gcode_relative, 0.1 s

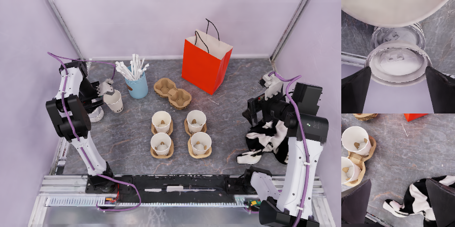R 218 -274 303, 72 40 -56, 50 -87 1, 85. L 359 432 103, 1 -4 -100, -94 -34 1, 79. Camera -172 4 953, 49 3 -87, 1 -100 -3

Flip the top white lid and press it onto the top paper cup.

T1 G91 G1 X0.0 Y0.0 Z0.0 A0.0 B0.0 C0.0 S85.7
T2 G91 G1 X0.0 Y0.0 Z0.0 A0.0 B0.0 C0.0 S83.0
